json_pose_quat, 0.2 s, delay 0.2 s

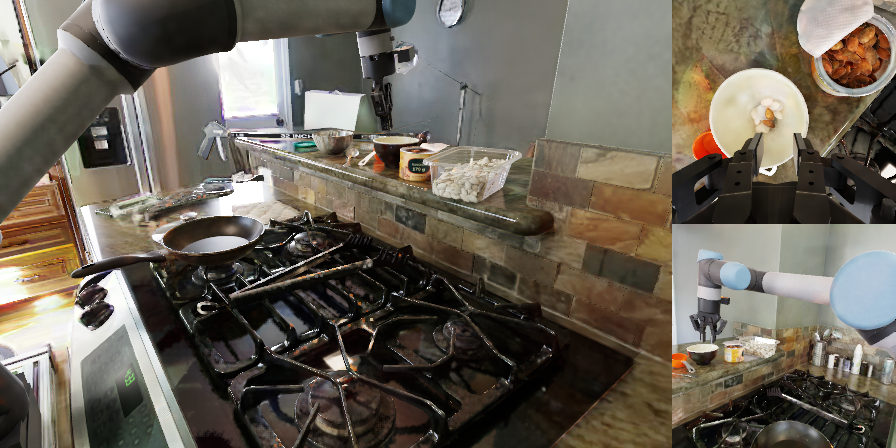R 833 196 282, 19 -4 -98, -78 -61 -12, 28. Camera 172 -536 392, 53 77 -35, 82 -57 -1
{"arm": {"position": [0.833, 0.196, 0.282], "rotation": [0.023, -0.892, 0.442, -0.093], "gripper": 0.028}}

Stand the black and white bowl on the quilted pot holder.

{"arm": {"position": [0.805, 0.182, 0.284], "rotation": [0.102, -0.789, 0.600, -0.082], "gripper": 0.034}}
